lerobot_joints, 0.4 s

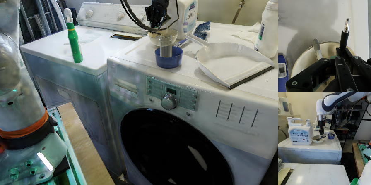R joints 2 19 17 -100 10 113 -2, 570 233 79, -20 21 -96, -22 94 25, 10. Camera 90 -493 349, 38 73 -57, 86 -51 -8
{"j1.pos": 1.8, "j2.pos": 19.4, "j3.pos": 16.6, "j4.pos": -100.0, "j5.pos": 10.5, "j6.pos": 113.3, "j7.pos": -2.2, "grip.pos": 11}

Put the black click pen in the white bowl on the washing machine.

{"j1.pos": 2.3, "j2.pos": 21.2, "j3.pos": 16.3, "j4.pos": -99.6, "j5.pos": 9.5, "j6.pos": 114.6, "j7.pos": -1.2, "grip.pos": 0}
